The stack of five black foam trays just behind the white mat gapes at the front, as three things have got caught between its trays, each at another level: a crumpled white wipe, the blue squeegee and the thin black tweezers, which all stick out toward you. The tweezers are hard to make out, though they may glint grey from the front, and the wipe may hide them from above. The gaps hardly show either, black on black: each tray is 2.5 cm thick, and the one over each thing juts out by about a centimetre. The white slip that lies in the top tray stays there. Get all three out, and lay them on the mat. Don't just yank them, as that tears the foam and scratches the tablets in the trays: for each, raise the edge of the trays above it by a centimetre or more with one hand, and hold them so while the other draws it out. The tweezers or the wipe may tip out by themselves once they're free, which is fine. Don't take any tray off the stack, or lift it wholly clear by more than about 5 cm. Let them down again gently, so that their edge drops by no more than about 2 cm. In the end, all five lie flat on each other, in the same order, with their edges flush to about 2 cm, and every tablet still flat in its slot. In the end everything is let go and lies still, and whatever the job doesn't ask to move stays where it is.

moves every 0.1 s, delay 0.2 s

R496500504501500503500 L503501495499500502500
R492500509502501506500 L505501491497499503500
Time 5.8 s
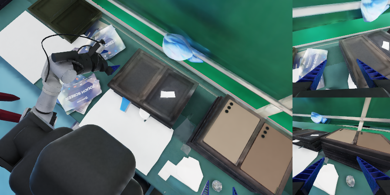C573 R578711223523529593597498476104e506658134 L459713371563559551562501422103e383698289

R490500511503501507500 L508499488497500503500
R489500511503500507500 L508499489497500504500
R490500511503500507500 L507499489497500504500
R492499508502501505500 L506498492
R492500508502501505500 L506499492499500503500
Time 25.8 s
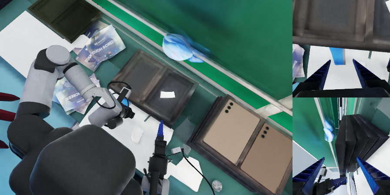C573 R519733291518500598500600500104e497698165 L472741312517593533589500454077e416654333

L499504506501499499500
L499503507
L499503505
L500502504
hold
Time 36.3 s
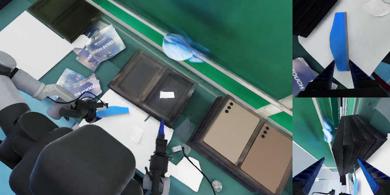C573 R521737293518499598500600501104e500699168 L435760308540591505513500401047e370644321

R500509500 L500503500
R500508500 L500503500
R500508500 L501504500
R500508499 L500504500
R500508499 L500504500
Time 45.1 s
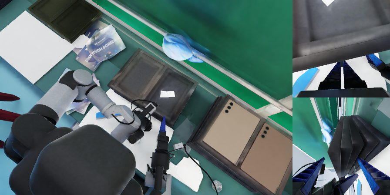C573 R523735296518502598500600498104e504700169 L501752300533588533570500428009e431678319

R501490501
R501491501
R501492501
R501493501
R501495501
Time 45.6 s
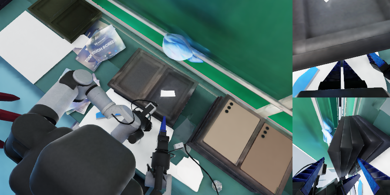C573 R523734296518502598500600498104e504699168 L501752300533588533570500428009e431678320

R501495501
R501495501
R501495501
R500497500
R499498500
hold
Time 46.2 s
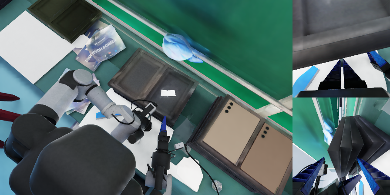C573 R523733296518501598500600499104e504699168 L501752300533588533570500428009e431678320

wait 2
L496498496500503500492
L492497492501507499492
L491496490501508499492
L490498490500510499492
L490498491501514499492
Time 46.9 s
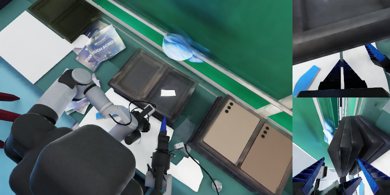C573 R523732296518500598500600500104e504699168 L498752297537588530563500422009e428677321

L493499495501509499492
L494498494500509499492
L492498492500514499492
L494499495501510499492
L494498495501509499492
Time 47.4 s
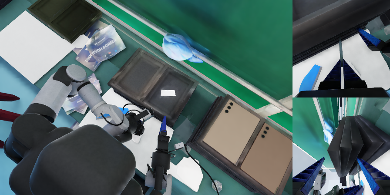C573 R523732296518500598500600500104e504699168 L494752293543588522546500411009e423674324

L492497492501514499492
L494498496501509499492e487497503
R500503500 L493500499e487502500
R500505500 L489501500
R500507499 L486501501
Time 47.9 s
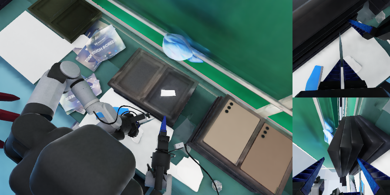C573 R523732296518500598500600500104e504699168 L490751291547587517533500406009e417672326

R500506499 L486501500
R500507499 L487501499
R500507500 L487502500
R500507500 L487502500
R500506499 L486502500
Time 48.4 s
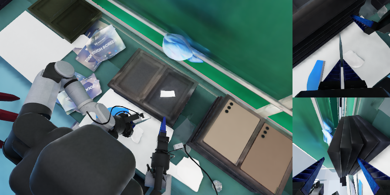C573 R523736296518500598499600500104e503700169 L482753292547587517533501406009e410672327

R500506499 L487501500
R500507499 L487502500
R500507499 L488504501
R500507498 L488506501
R500507498 L489506502e484502496
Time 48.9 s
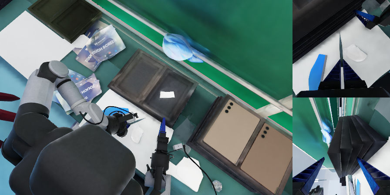C573 R522738295518500598500600500104e503700170 L475755292547587517533501406009e403671326

R500508498 L490505501e484502496
R500509498 L492504502
R500508498 L496503502
R499506495 L497504502
R499505492 L497504503
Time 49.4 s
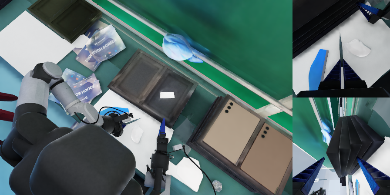C573 R522739295518499598500600501104e503701171 L471757292547587517533500406009e398671325

R499506490 L496504503
R499505491 L497504502
R499505492 L497504502
R499505492 L498503503
R499505493 L498502503
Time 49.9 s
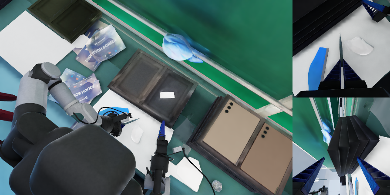C573 R522739292518499598500600501104e503700169 L469759293547587516533500406009e396671325

R499505493 L498502502
R499505494 L498502502
R499505494 L499502502
R499504494 L499502502
R499505494 L499502502
